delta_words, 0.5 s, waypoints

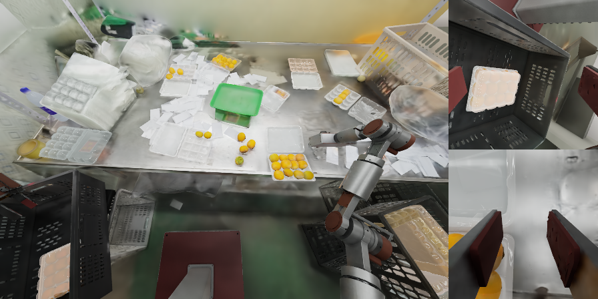R 466 663 366, -4 95 32, 100 4 1, 33. L -767 597 48, 51 70 -50, 49 -72 -50, 84. Camera 764, 0 89 46, 100 0 0

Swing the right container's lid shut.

R left 24 down 33 away 73 tipaway 30 cw 2 tipleft 12 close 1 L right 0 tipaway 0 close 1
